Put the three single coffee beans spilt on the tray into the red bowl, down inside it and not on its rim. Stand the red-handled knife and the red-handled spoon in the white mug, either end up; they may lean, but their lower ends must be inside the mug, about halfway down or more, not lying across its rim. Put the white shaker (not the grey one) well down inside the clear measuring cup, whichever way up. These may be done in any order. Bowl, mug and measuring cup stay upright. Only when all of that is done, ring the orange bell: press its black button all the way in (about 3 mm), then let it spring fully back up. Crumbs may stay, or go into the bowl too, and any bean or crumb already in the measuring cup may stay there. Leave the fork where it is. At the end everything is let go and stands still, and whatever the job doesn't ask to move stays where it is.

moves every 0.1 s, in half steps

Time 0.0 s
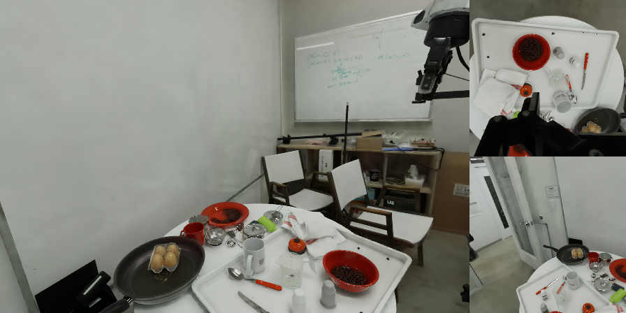C514 R610505384476597496431480430087e697438290

R492528498500500498460
R482558496501500496460
R478572497501500496460
R472584498501502494460
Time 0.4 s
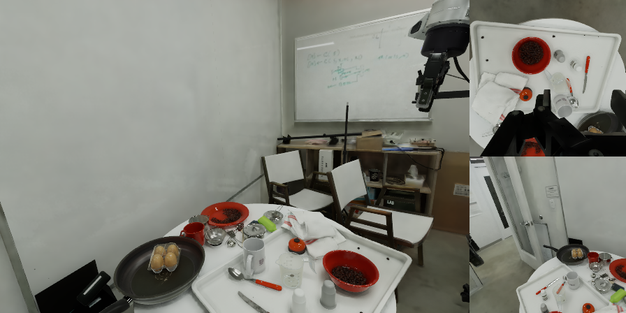C514 R609512383477597496431481430062e696438291

R467588499503502495466
R465592501504502493474
R471570500503502495484
R471570502503502495493
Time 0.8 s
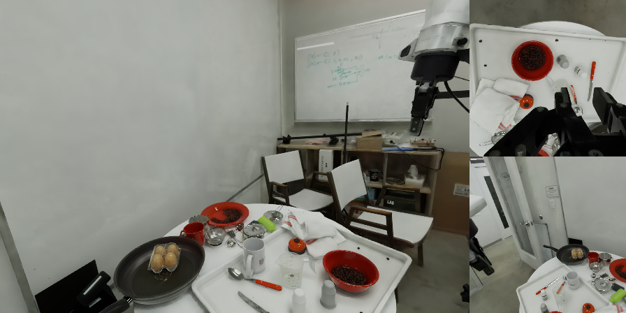C514 R605525383480598496430483430032e692435294

R471574504503502495500
R466584505503502495500
R472568504503502495500
R470572506501502494500
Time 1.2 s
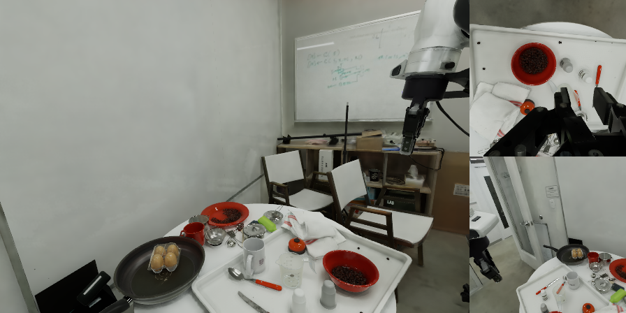C514 R602536383483599496430486430032e686432299

R469576510503504495500
R465586511503504495500
R470570508
R471574512501502494500
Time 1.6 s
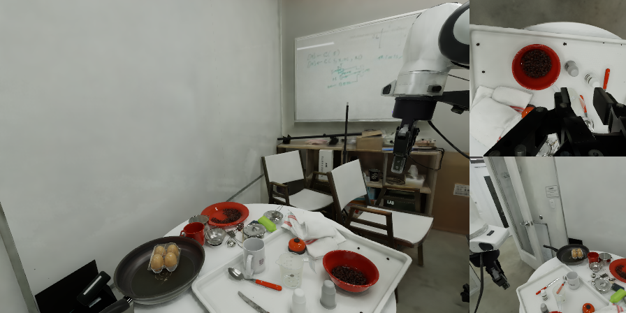C514 R599547384487599498429489430032e678430306

R468576516
R465586519501504496500
R470570516
R471574520499504496500
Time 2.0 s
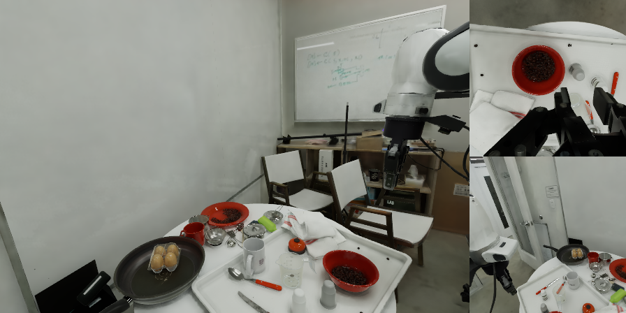C514 R597558385489599498429491431032e669429313

R471576529501504496500
R468584536501502496500
R472568533
R475572540501500496500
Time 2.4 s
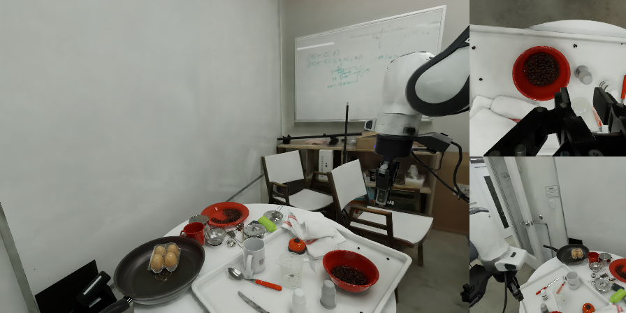C514 R594569388492600498427493432032e658430321

R477574548501500494500
R478582555
R482566547
R487570552501498496500
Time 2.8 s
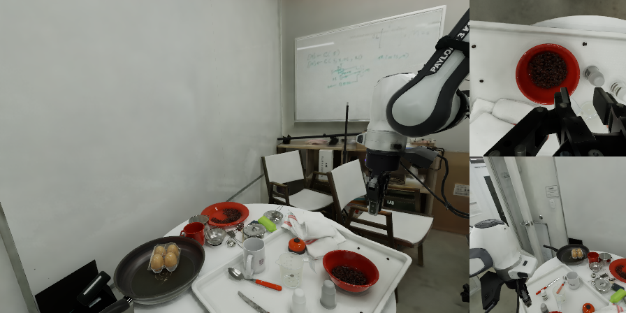C514 R593579393495600498427495432032e646433329

R489572559503498495500
R492576566503500495500
R494562558
R500564564503500497500
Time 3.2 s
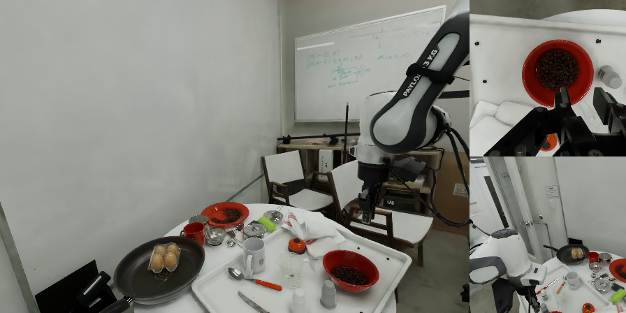C514 R593588399498600499426498432032e637438336

R505566571503500497500
R508570577
R504556564
R506560565
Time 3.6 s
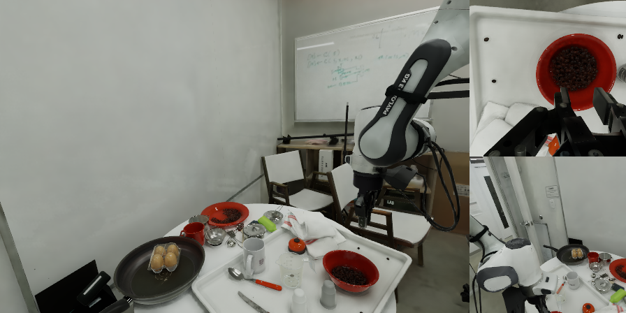C514 R596597407501600499426500433032e630444344

R508560567
R510566574
R507552563
R510556566
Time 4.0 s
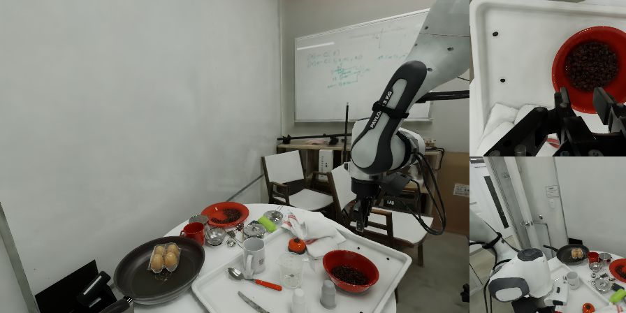C514 R599605415501600499426500433032e627451351

R512558568
R514562575
R511550564
R514554567
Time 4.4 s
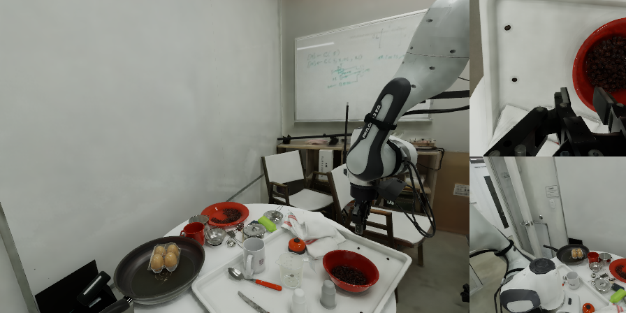C514 R602612422502600499426500433032e626457358

R514556568
R519562574
R513552562
R517556563
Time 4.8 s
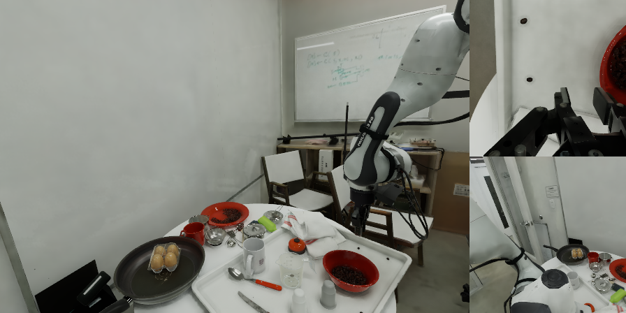C514 R607620431502600499426500433032e627465366

R517560565
R520564570
R514554558
R513556552
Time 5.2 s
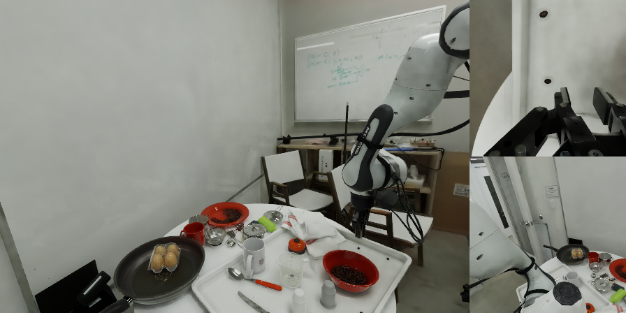C514 R612628438502600499426500433032e628473372

R507552544
R503548542
R502544537
R503538535
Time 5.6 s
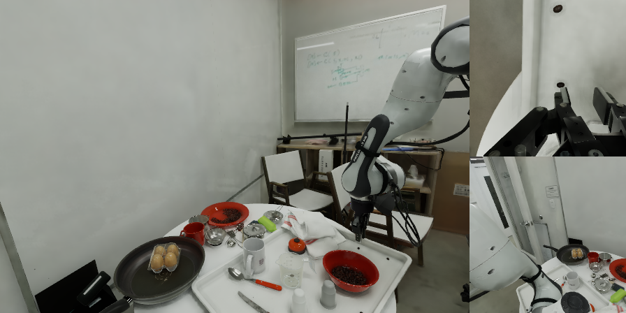C514 R614634442502600498426500433032e628479376

R501532531
R500526529
R498520526
R495516523
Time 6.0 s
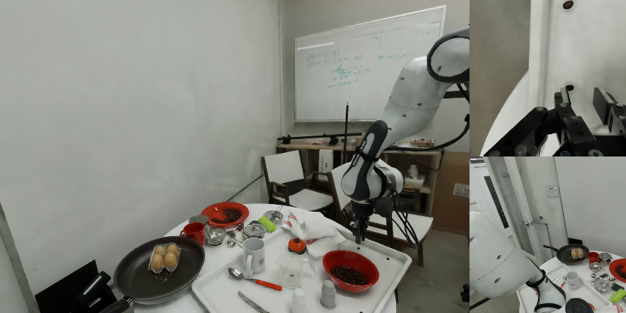C514 R615638444502600498426500433032e629483378

R494510519
R493506515
R493502513
R493500513
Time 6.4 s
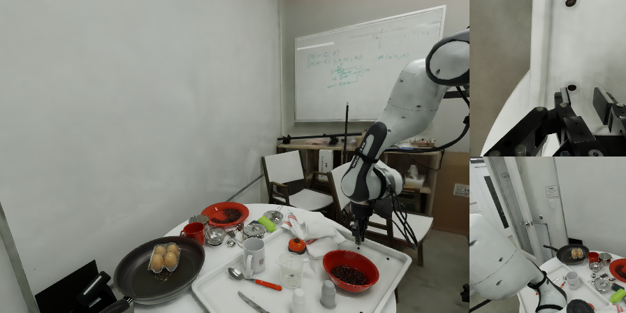C514 R615639444501600499426500433032e629484378

R493506513
R495512511
R498516508
R499512506
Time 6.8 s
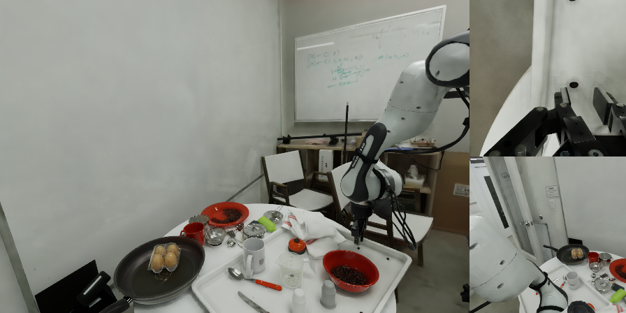C514 R615640445500600499426500432032e630485379

R497508503
R495504503
R495500503
R497500503
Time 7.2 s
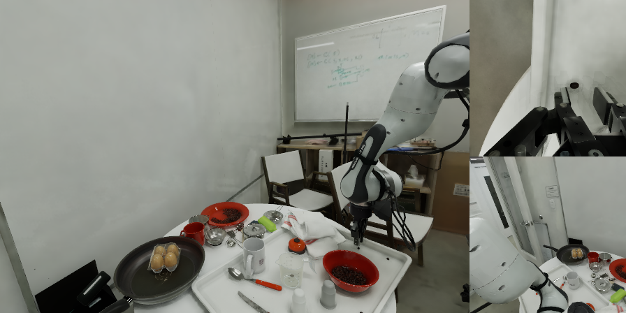C514 R615641446500600499426500432032e630485379

hold
hold
hold
hold
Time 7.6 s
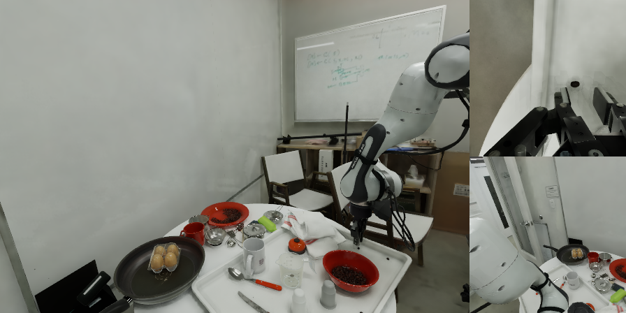C514 R615641446499600500426499432032e630486380

hold
R500506500
R502512498
R504516499
R506514499
R504516501
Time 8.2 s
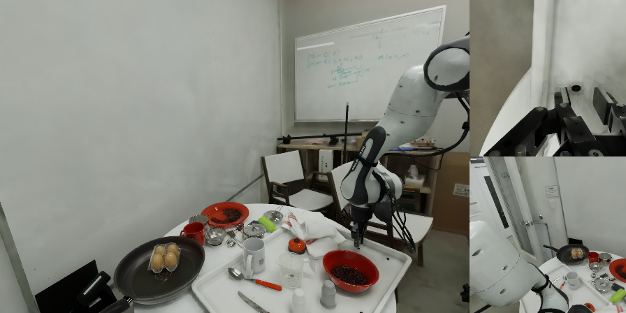C514 R615642446499600500426499432032e630487380

R502516502
R500518502
R500514502
R500510502
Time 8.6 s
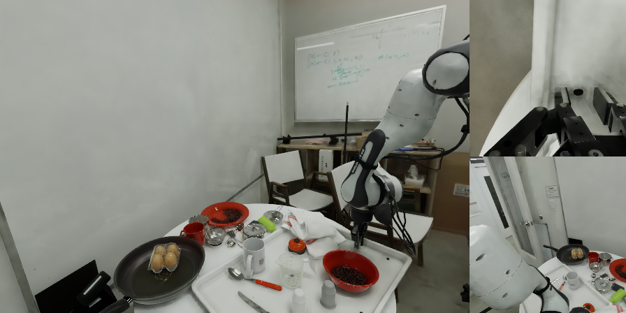C514 R615645446499600500426499432032e630489381

R500504502
hold
R500502502
R500504500
R500508500
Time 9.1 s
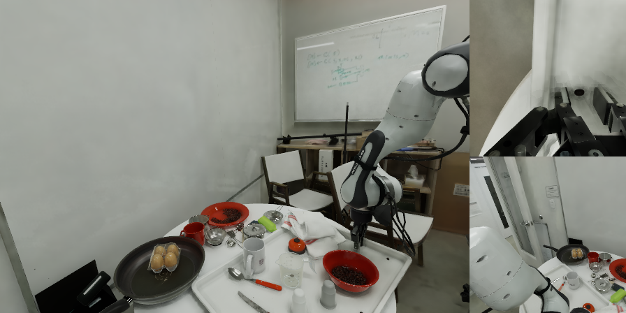C514 R615646446499600500426499432032e630490381

R500510500
R500512500
R500512500
R500512500
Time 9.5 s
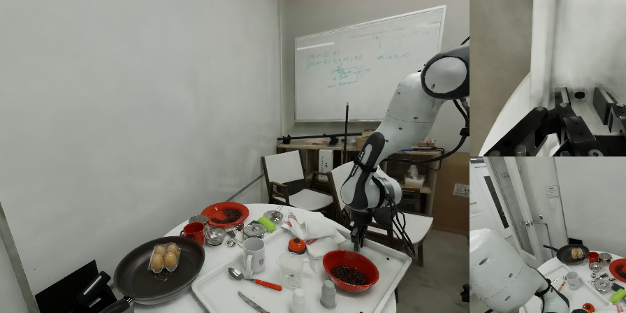C514 R615647446499600500426499432032e630491381

R500512500
R500514500
R500516500
R500500500
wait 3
R500502500500500500468
R500506500500500500468
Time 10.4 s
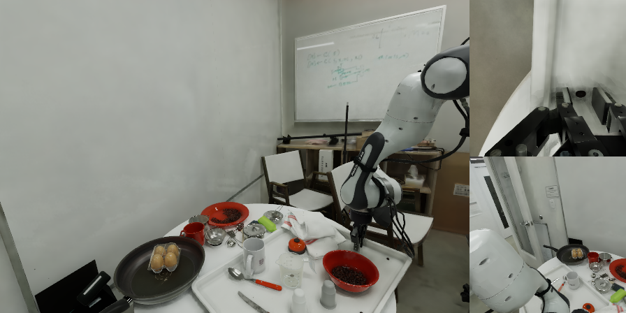C514 R615647446499600500426500432025e630491381

R500506498500500500471
R499506496498500500480
R499506496498500500489
R499506496498500500493
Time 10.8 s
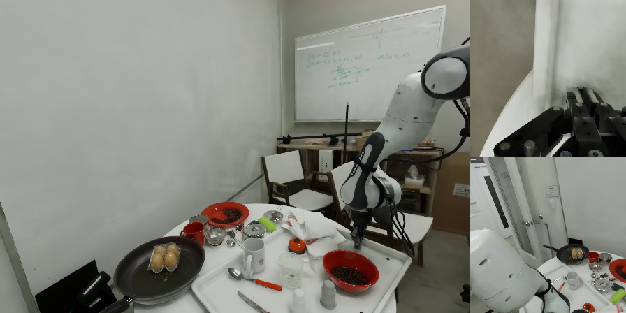C514 R615647447499600500426500432007e630490381

R489478485498500500493
R478450477498500500493
R463416453
R456384431
R448370403
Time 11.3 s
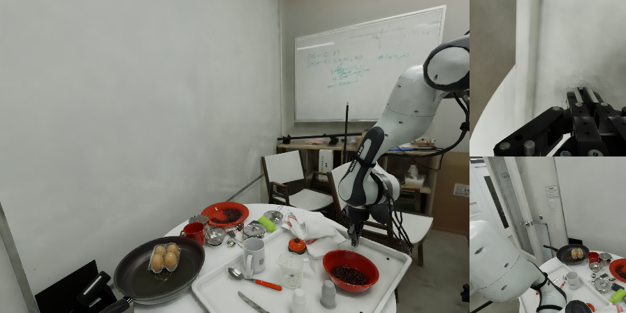C514 R610640443498600501428499431008e629485378

R466392413
R469398399499504496493
R475420400499504496493
R473432398499506494493
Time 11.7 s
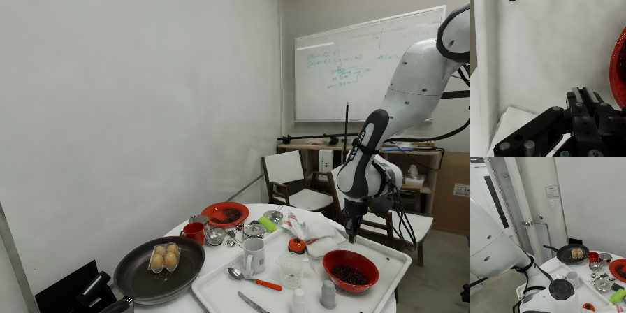C514 R601630432498600499428498430008e625473371

R469442399501506494493
R466464404501506494493
R462486410503504497493
R465500419503504497493
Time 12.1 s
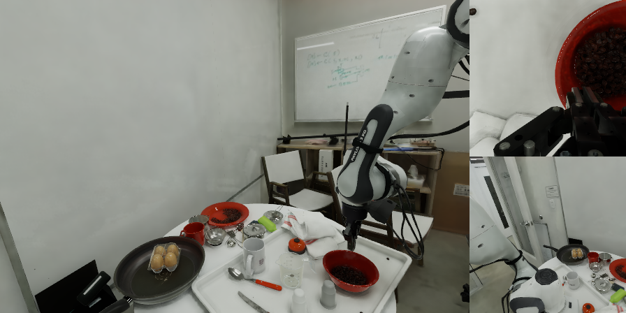C514 R593627419499600499428498430008e620469365

R480500442503506497493
R489514459501506496493
R495526474503506497493
R498534481502506498493
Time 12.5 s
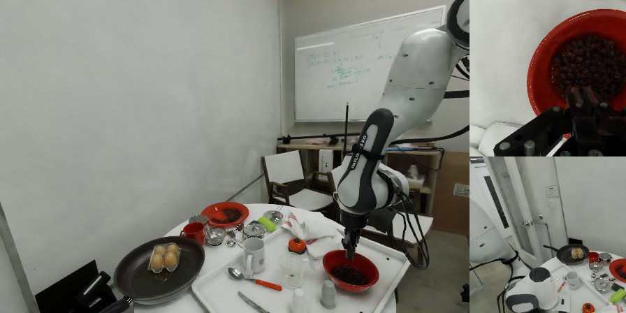C514 R590630412499600499428499430008e617470363

R497536485502506498493
R494534489502506498493
R493526494502506498493
R492520498
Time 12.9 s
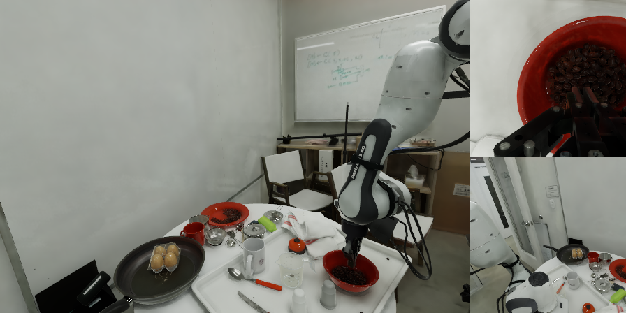C514 R590636410500600498428499430008e616474364

R492516498
R492510500
R494504501
R496500501
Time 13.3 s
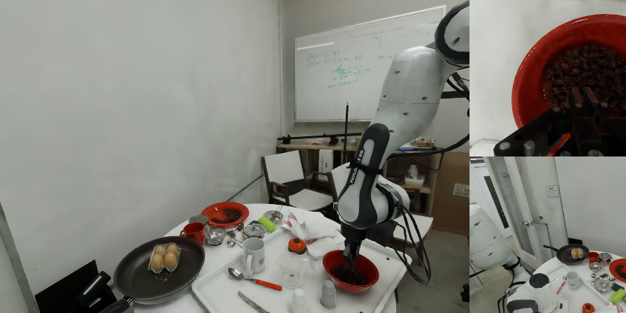C514 R589638410500600498428499430008e615476365

R498496502
R498494502
R498500500
R500506500
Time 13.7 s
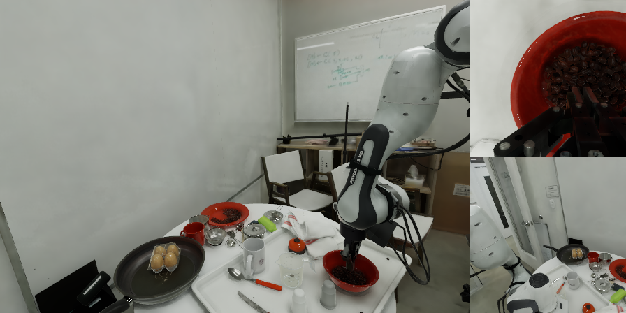C514 R589638410500600499427499432008e614476365

R502510500
R504508501
R504506501
R502504502
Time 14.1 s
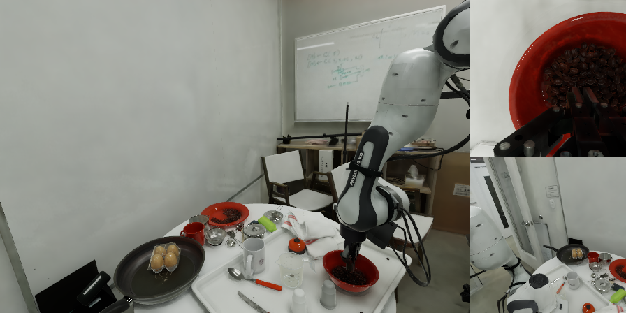C514 R589639410500600499427499432008e614477365

hold
hold
hold
hold
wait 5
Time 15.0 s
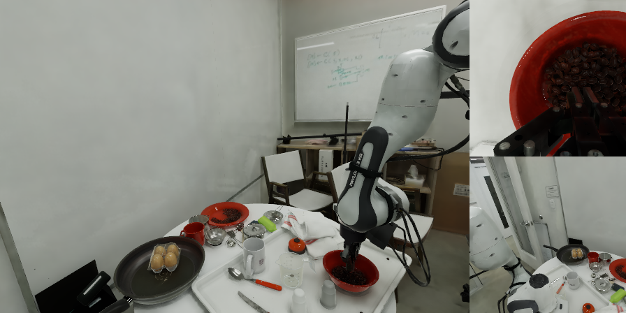C514 R589639410500600500427500432008e614477365

hold
hold
R500500498500500500514
R500500498500500500512
R500496498500500500511
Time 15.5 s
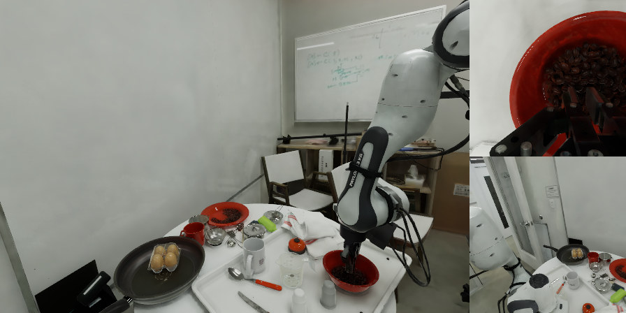C514 R589639410500600500427500432018e614477364

R500494500
R508466502
R515440505
R542412515
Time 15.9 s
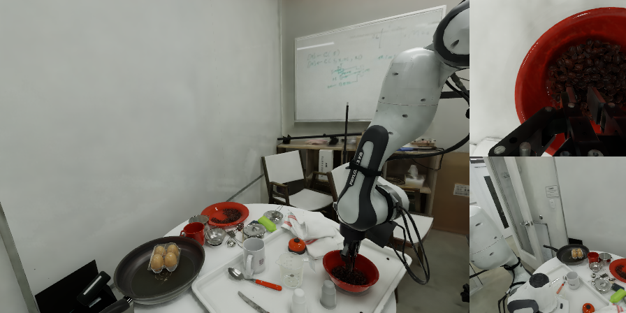C514 R590637412500600501426501433019e614475364

R568390517
R591406516
R603428514492496500500
R604452510490494500500
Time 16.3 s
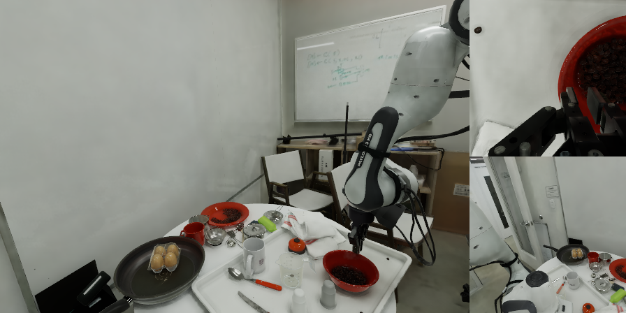C514 R600627418501600504425503434019e620467363

R604476512490494500500
R599494513492492500500
R591502514491492502500
R586514517493492503500
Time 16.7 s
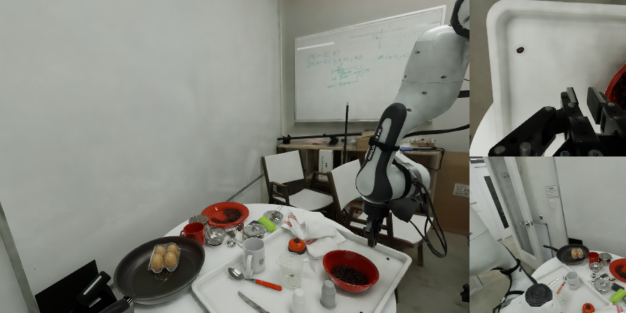C514 R615626423501600502424502435019e628466368

R580526519493492503500
R573536520495492503500
R548530515495492503500
R533536515497492503500
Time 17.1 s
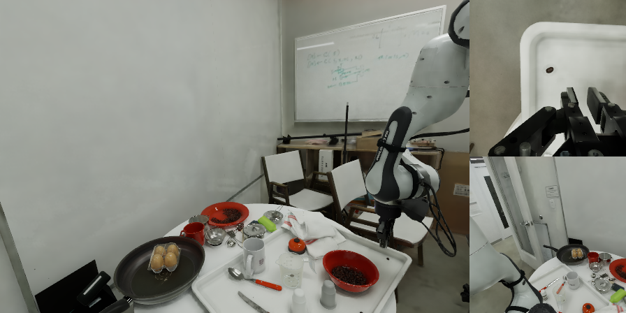C514 R627630425502600500424501435019e634469373

R523536515499490504500
R519536516499490504500
R519536514499492504500
R517530514499492504500
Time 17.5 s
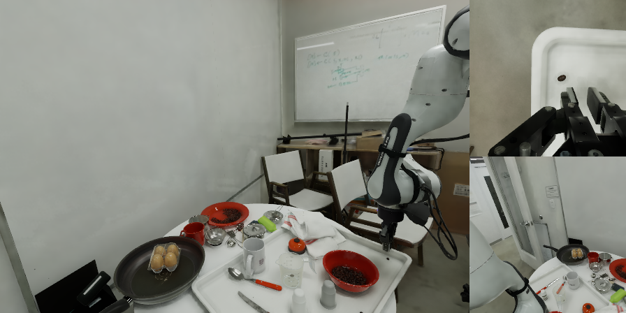C514 R630635427502600500424501434019e636473376

R514526513499492504500
R512520513499492504500
R508518510499492504500
R504512509501492504500
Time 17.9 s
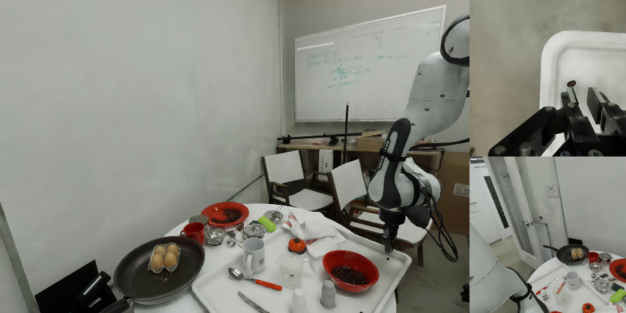C514 R633638428502600500425501434019e637475378

R501508506501492504500
R497504503499494504500
R498502502499494504500
R496500501499494504500
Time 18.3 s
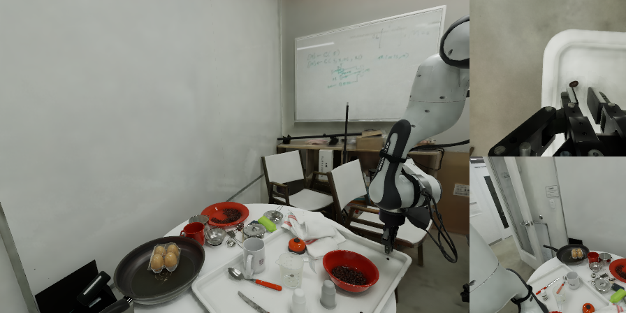C514 R633639429502600500425501434019e638476379

R498506502499494504500
R502512502
R502512500
R500510500
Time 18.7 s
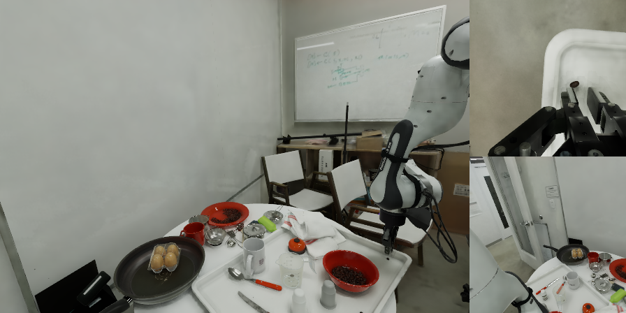C514 R633640429500600500426500432019e640477380

R498508500
R498504500
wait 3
R502506498
R503510495
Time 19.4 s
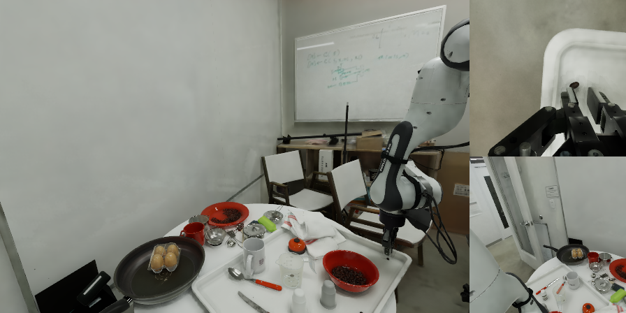C514 R633641429500600500427500432019e640478381

R506516493
R505514495
R505516497
R502516500
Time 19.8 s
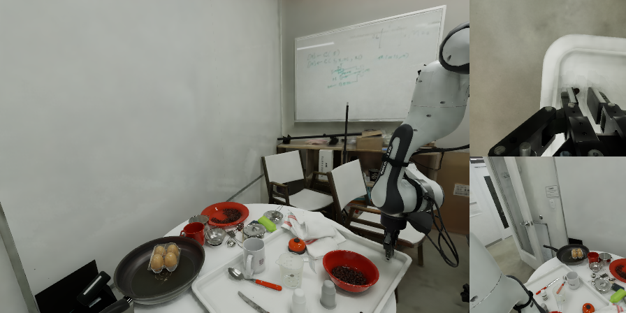C514 R633643428500600500427500432019e640479381

R500518502
R500512502
R500508502
R500504502
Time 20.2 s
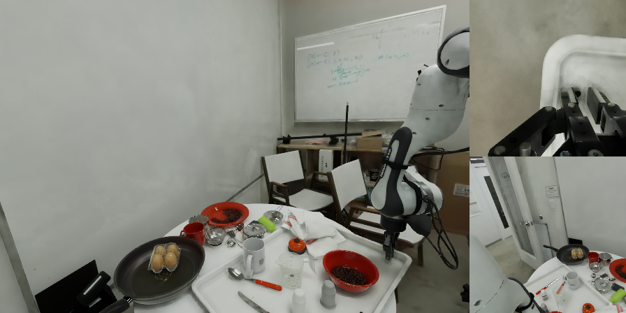C514 R633645428500600500427500432019e640481382

hold
R502502500
R502506500
R502508500
R502512500
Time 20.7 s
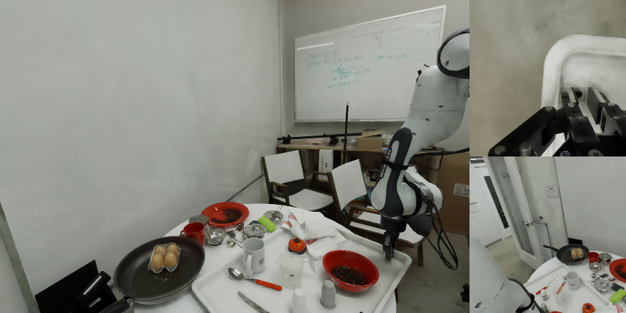C514 R634645428500600500427500432019e640482382

R502512502
R502512502
R500512502
R500512502
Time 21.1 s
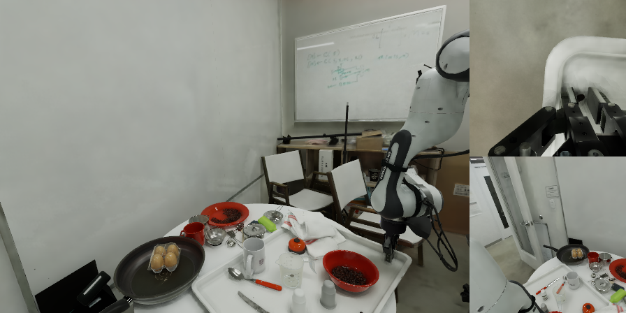C514 R634647428500600500427500432019e641483383

R500500500
hold
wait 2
R500502500500500500481
R500506500500500500481
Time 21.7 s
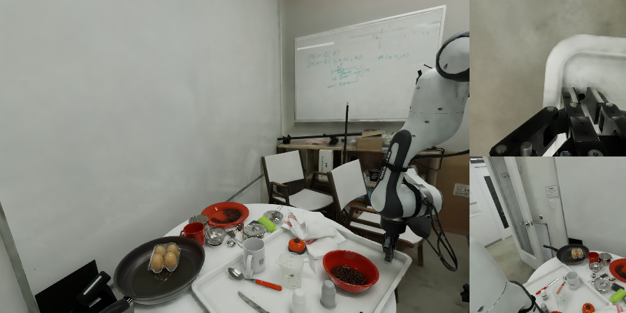C514 R634647429500600500427500432012e641483383

R500506500500500500484
R500506498500500500493
R486478491500500500493
R471452483500500500493
R441420469
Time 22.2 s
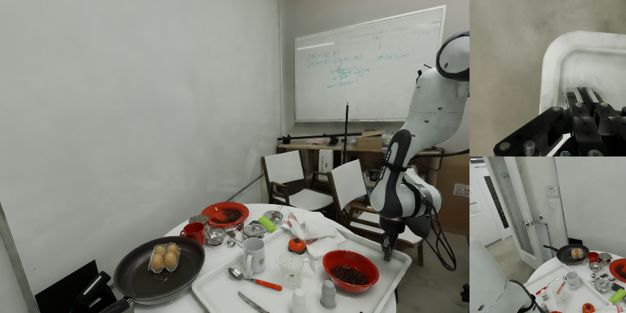C514 R632646429499600500427500431008e640482382

R420390456
R398376441
R389374429497504497493
R400396425495506497493
